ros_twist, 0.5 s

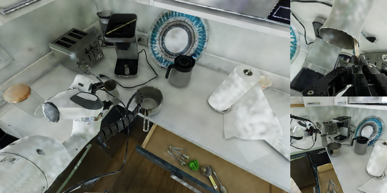R 635 228 193, 81 -10 -57, -14 93 -35, 6. Camera 175 -42 763, 56 3 -83, 4 -100 0

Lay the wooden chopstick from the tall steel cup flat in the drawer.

twist: {linear: {x: -0.009, y: 0.017, z: 0.056}, angular: {x: 0.00, y: 0.00, z: 0.00}}
gripper: {position: 0.000}
